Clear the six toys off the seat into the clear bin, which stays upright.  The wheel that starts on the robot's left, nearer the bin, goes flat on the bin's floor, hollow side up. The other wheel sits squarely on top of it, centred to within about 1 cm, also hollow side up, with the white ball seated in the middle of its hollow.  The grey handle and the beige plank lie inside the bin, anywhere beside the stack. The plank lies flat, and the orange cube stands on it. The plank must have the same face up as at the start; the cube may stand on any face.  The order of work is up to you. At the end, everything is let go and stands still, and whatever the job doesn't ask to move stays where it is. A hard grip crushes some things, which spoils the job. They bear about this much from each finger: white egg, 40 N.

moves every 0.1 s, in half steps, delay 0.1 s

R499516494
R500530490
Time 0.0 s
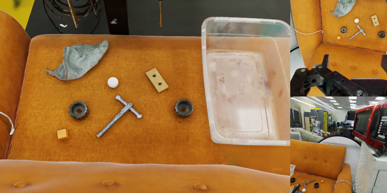C563 R479487369478596485597523505087e479433498

R499564477
R499590465
R499626455502508498500
R499650447503514496500
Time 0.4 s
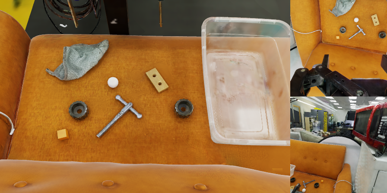C563 R479500364479597484598522505087e480428492

R496668440505520495500
R495676438507524495500
R493680435507528493500
R493682433509530494500
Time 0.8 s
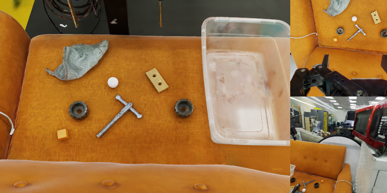C563 R479522357481597487598519497087e481420477

R494682431510532492500
R494684429510532492500
R497684428510532490491
R500684422510534490491
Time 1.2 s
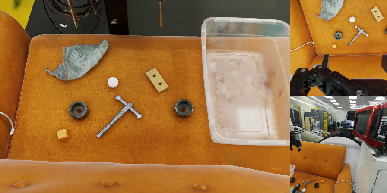C563 R478548350483598493597516483085e482413446

R502688419511536488481
R505690417511536486489
R505694417511536486478
R501696416511536486488
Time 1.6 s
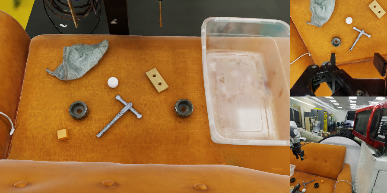C563 R478573341487599500594512467066e475419412

R499698418509536488481
R501698418508536489490
R502698421508534491490
R502696423506532491500
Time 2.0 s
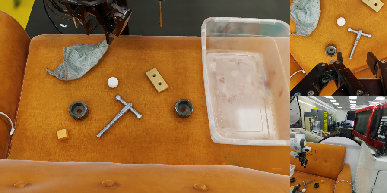C563 R478600332495600507587508452046e468438385

R500694422506530493500
R499694424504530493500
R499692426503526495500
R500690431503524495500
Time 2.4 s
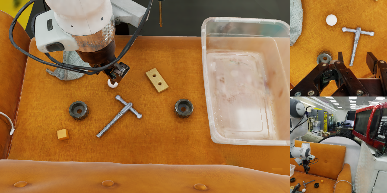C563 R478627324501599511580506441044e465462369

R500670439503520496500
R498650449500518498500
R498612461500512498500
R500582469500508500500
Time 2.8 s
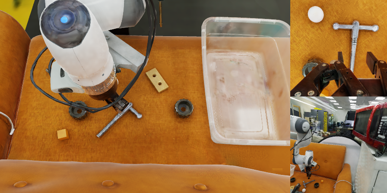C563 R478649318504599511575505434044e464483363

R499546477
R500522482
R499506485
R498498491
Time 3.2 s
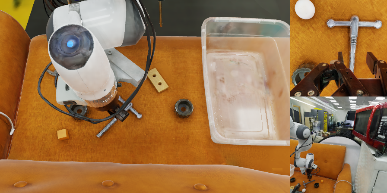C563 R478656316504599510574504433044e464492362

R499496496
hold
hold
hold
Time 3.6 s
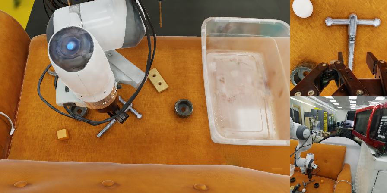C563 R479655315504599511574504432044e464492362

R502516498
R505534497
R504558499
R506576501
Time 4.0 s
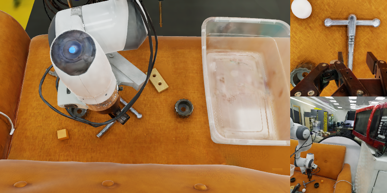C563 R480659315504599512573505432044e465496362

R502576502
R500568502
R496550497
R495536493
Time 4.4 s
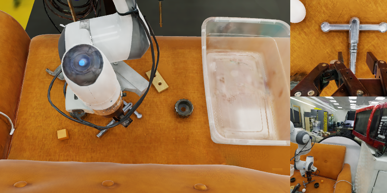C563 R480667317504599513573506432044e466502362

R496522491
R496514491
R497508493
R497504495
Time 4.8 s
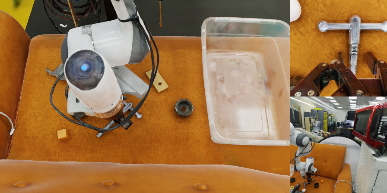C563 R480669316504599512573505432044e466505363

R496504499500498500460
R496504499500498500460
R496506501500498500460
R498504502500498500468
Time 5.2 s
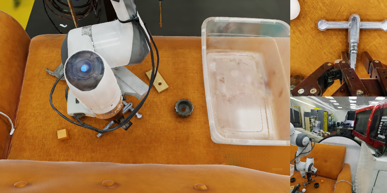C563 R480669316504599512573505432022e467506363

R498504502500500500478
R500504502500500500487
R500504502500500500489
R500504502500500500489
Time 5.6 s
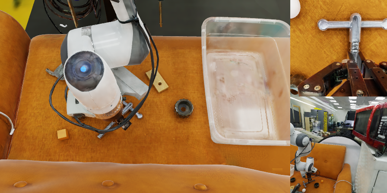C563 R480669316504599512574505432011e467504363

R500504502500500500489
R500504502
R500504502
R500504502
R500504502
R500504502
R500504502
R500486500
R498470500
R497432495
R497394493500502500490
R499350496500508500490
R500318502502514500490
R534310521502520500490
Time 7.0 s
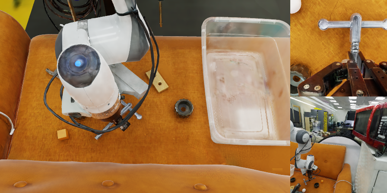C563 R479657311504599510572504431011e467495362

R569314541504524501490
R618338561506530501490
R650362574505534503490
R669388580503538505490
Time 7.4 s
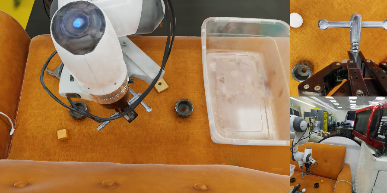C563 R492637313505599510564504423011e474476364

R676406579501540504490
R672420574499542504490
R665430569499542504490
R661438562497544505490
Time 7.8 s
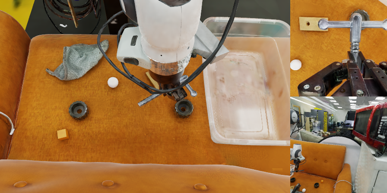C563 R522628323506599511549507413011e492466368

R658444557497544505490
R658454555497544505490
R660462554497544505490
R662482548495544505490
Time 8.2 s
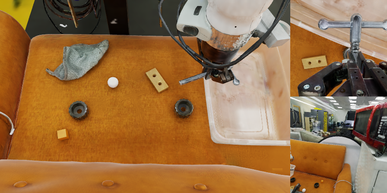C563 R549623332506599510530507405011e510463375

R663498542495542505490
R644534534497540504490
R625572528497536504490
R577620512499534504490
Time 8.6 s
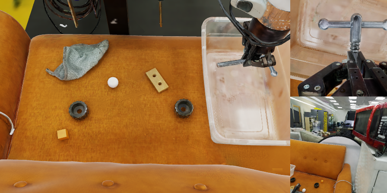C563 R575626341506600507511506401011e526470383

R539658498499532504490
R513670484500528502490
R504668478498524500490
R507640475496518499490
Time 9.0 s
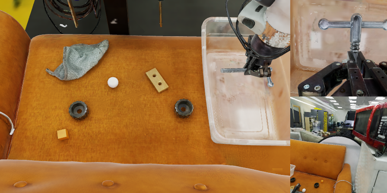C563 R577647343504600508501508400011e532486384

R513612476495514497490
R519576477495510497490
R521550480495508497490
R518530481496506497490
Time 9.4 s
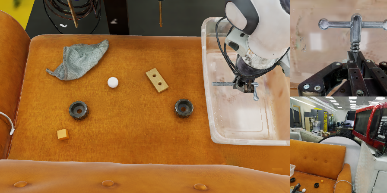C563 R577663341505600507498507400011e532502384

R515520485496506497490
R511510488498506498490
R508502491498506500490
R506498493498506500490
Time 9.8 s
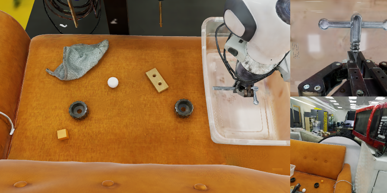C563 R578665340505600506498506400011e532506384

R505496495498506500490
R503496495500506500490
R503496496500506500490
R501496496500506500490
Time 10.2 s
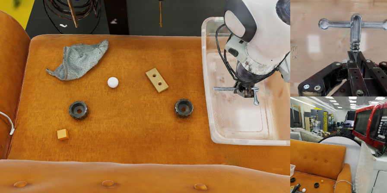C563 R579665340506600506497506400011e532506385

hold
hold
hold
hold
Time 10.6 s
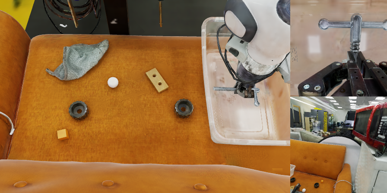C563 R579665340506600506495506400011e532506385

hold
R500498500500500500521
R500498500500500500521
R500498500500500500521
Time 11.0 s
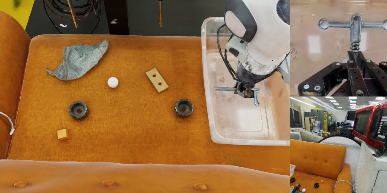C563 R579665340506600506495506400020e532506385

R500498500500500500512
R500482500
R500466500
R500432500
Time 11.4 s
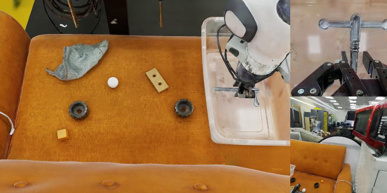C563 R579664339506600505495506400032e532504384

R495402503500498500500
R492360509502494498500
R487330512503490496500
R469320512504486493500
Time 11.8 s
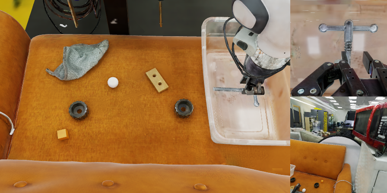C563 R581651337507600504496504400032e532493383

R450322512506482491500
R408350501506478489507
R371376490507476487507
R341416477507472485528
